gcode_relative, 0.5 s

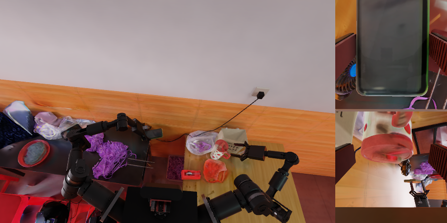R 392 -494 236, 32 72 -61, -91 40 -1, 84. L 483 145 198, 12 -41 -90, -97 -26 -2, 78. Camera -146 -12 1464, 57 1 -82, 6 -100 3

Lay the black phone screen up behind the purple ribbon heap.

T1 G91 G1 X-46.4 Y-26.6 Z-64.9 A-1.9 B0.9 C-15.4 S52.7
T2 G91 G1 X19.4 Y143.2 Z9.3 A-0.1 B0.2 C-0.6 S64.0
